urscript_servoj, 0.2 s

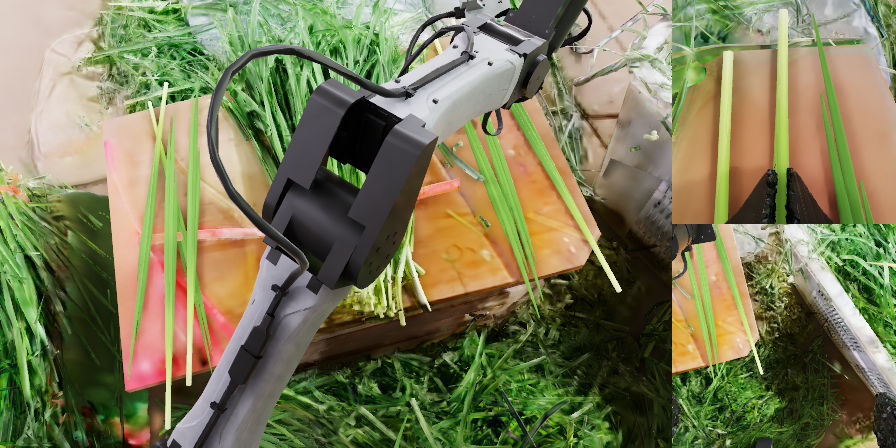R joints -12 76 99 -85 -6 -13, 270 -248 309, 46 2 -89, 3 -100 0, 94. L joints -35 148 121 -33 -29 -39, 541 -65 13, 63 15 -76, 21 -98 -1, 8. Camera -7 16 688, 43 12 -89, 5 -99 -10
servoj([-0.2178, 1.3328, 1.7202, -1.4894, -0.1065, -0.2214]) # right
rq_move(0) # right
servoj([-0.6092, 2.5768, 2.1157, -0.5807, -0.5084, -0.6806]) # left
rq_move(234) # left

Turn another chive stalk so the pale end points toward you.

servoj([-0.6117, 2.5604, 2.1972, -0.6965, -0.4975, -0.6865]) # left
rq_move(239) # left
